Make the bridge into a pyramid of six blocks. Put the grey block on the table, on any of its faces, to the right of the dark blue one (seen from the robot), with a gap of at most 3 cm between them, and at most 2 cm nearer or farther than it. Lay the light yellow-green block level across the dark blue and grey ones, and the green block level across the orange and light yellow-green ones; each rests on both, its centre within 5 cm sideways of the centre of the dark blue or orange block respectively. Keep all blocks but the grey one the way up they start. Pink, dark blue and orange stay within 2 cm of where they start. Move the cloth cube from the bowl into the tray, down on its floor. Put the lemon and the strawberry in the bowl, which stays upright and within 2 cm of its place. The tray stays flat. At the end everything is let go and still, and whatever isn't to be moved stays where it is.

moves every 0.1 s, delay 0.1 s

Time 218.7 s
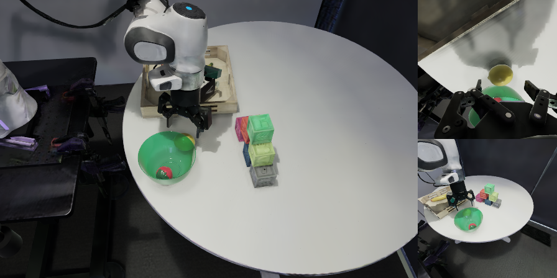C554 R481682389493598484592500460088e409531416

R499498501
R498498501
R498498501
R498498501
R498498501
R498498501
R498498501
R498498501
R498498501
R498498501
R498498501
R498498501
R498499500
R498499500
hold
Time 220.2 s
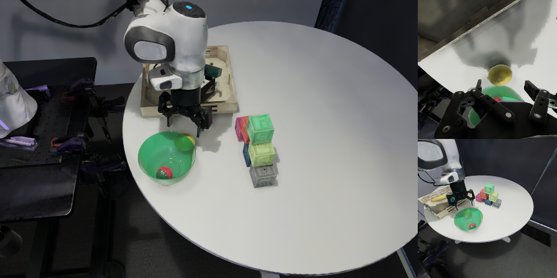C554 R481681389493598484592500460088e409531416

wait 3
R500507498
R500514496
R500522495
R501530494
R503531493
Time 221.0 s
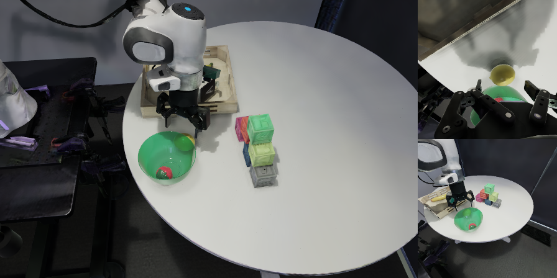C554 R479684389492598484591501459088e410532416

R505530493
R507523494500499499495
R509516495500499499495
R510511496500499498491
R511509496500500498495
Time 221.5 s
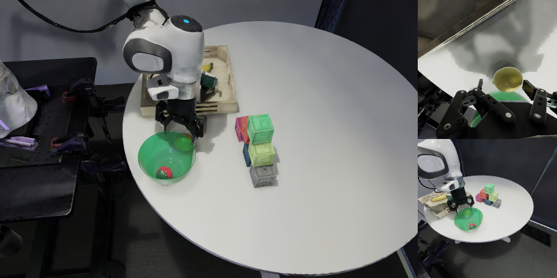C554 R478689388491598484592502460081e413535416

R510510496500500498491
R509510496500500498495
R508510496500500499490
R507509497500500499495
R507508498500499499460
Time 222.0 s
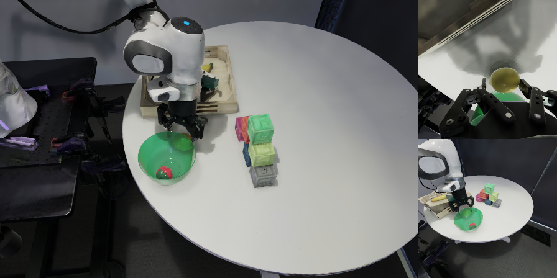C554 R479690388492598484591501460067e414535416

R505507498500499499460
R503505498500500500460
R501502499500500500460
R500503500500500500460
R499503500500500500460
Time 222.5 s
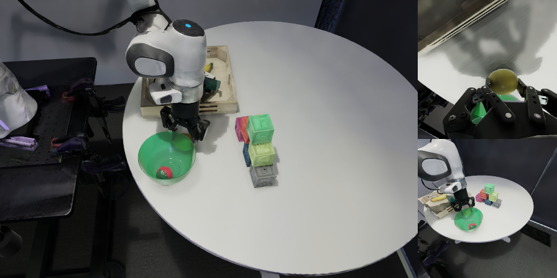C554 R481691387493599484592500460058e415536416

R499503500500500500460
R499503500
R499503500
R499503500
R499503500
R501497505
R503492509
R505479514
R505467518502500500490
R503454518505501499490
